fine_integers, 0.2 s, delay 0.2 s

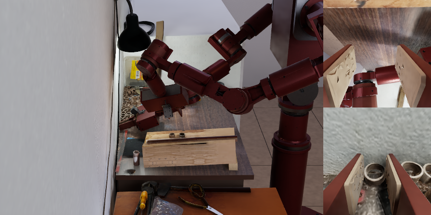R 632 -42 18, 92 1 -38, 0 -100 -1, 19. L 440 114 139, -33 -55 -77, 95 -17 -28, 35. Camera 477 1779 890, 0 -92 -40, -100 0 0
63151,-4194,1842,-26058,13,-17412,1884,44047,11428,13895,20547,18854,-9582,3508

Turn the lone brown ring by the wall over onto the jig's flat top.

61314,-4144,4215,-25676,955,-16978,526,43989,10638,13717,17978,19768,-11820,3450
